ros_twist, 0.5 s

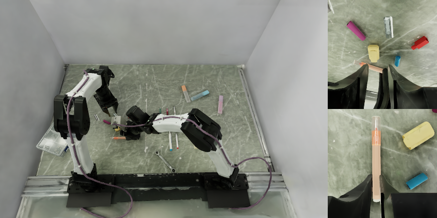R 230 162 19, 0 71 -70, 100 0 0, 11. L 341 241 85, 0 0 -100, 53 -85 0, 30. Camera -179 18 968, 52 -4 -85, -3 -100 3

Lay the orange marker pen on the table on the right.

right_twist: {linear: {x: -0.002, y: -0.002, z: 0.098}, angular: {x: -0.02, y: 0.01, z: -0.01}}
right_gripper: {position: 0.000}
left_twist: {linear: {x: 0.000, y: 0.000, z: 0.000}, angular: {x: 0.00, y: 0.00, z: 0.00}}
left_gripper: {position: 0.031}
